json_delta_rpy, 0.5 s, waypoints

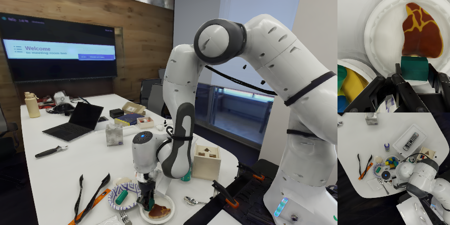R 422 258 33, 5 -11 -99, -46 88 -12, 42. Camera -34 567 641, 71 -63 -33, -66 -75 3

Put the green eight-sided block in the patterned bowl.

{"arm": {"position": {"x": 18.5, "y": 12.2, "z": 60.7}, "rotation": {"roll": 1.2, "pitch": 0.5, "yaw": 0.2}, "grip": 0.03}}
